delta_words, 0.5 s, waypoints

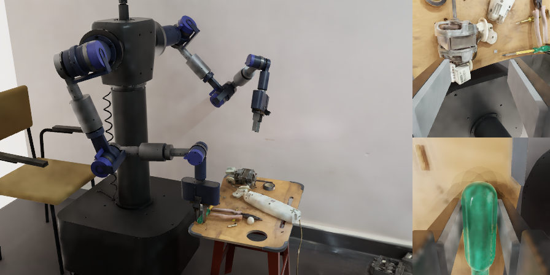R -22 917 1540, 0 100 1, -92 0 39, 23. L 232 651 1901, -17 90 -40, -36 -43 -83, 41. Camera 937, 0 34 94, 100 0 0

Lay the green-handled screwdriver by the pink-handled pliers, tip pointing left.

R down 4 tipaway 0 close 14 L left 2 near 2 tipaway 0 close 1
